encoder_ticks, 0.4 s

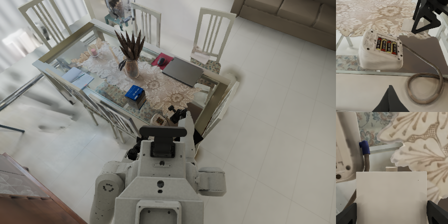R joints -6 5 5 95 65 -42 77, 573 -66 70, 31 38 -87, 78 -63 0, 71. L joints -38 17 -8 -129 4 21 11, 370 125 147, 82 -42 -38, -45 -89 0, 0. Camera -101 -11 1387, 48 0 -88, 3 -100 2
1985,2107,2101,3130,2791,1565,2928,71,1612,2245,1961,575,2096,2284,2172,0

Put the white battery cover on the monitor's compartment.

2029,2116,2135,3171,2687,1623,2881,66,1612,2245,1961,575,2096,2284,2172,0
